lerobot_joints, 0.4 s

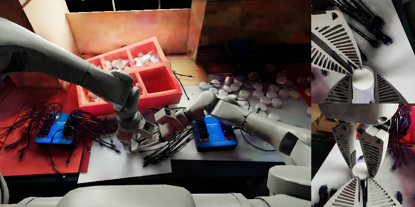R joints -44 -50 -66 -93 27 -5 57, 405 38 31, -14 80 -59, 98 17 0, 15. L joints -23 23 128 -119 -55 54 -25, 397 75 32, 7 5 -100, -93 37 -5, 47. Camera -34 -32 801, 65 0 -76, -2 -100 -2
{"right_j1.pos": -44.2, "right_j2.pos": -49.5, "right_j3.pos": -66.4, "right_j4.pos": -92.6, "right_j5.pos": 27.4, "right_j6.pos": -4.5, "right_j7.pos": 57.4, "right_grip.pos": 13, "left_j1.pos": -22.7, "left_j2.pos": 22.5, "left_j3.pos": 128.3, "left_j4.pos": -119.4, "left_j5.pos": -54.7, "left_j6.pos": 54.3, "left_j7.pos": -25.0, "left_grip.pos": 40}

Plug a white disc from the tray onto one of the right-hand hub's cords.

{"right_j1.pos": -44.1, "right_j2.pos": -51.2, "right_j3.pos": -65.6, "right_j4.pos": -93.1, "right_j5.pos": 28.5, "right_j6.pos": -3.8, "right_j7.pos": 58.6, "right_grip.pos": 13, "left_j1.pos": -22.4, "left_j2.pos": 22.5, "left_j3.pos": 128.6, "left_j4.pos": -119.2, "left_j5.pos": -54.4, "left_j6.pos": 54.1, "left_j7.pos": -24.8, "left_grip.pos": 31}
